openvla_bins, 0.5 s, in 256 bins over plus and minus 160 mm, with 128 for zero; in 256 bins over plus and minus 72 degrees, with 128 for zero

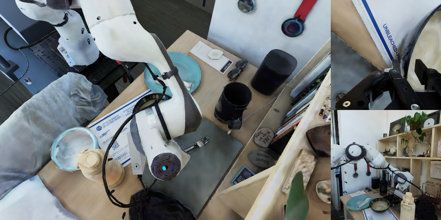R -22 101 818, -7 -8 99, -13 -99 -9, 32. Camera 826, -1 -45 -89

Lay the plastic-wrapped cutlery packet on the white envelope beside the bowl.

132 86 94 121 130 133 93
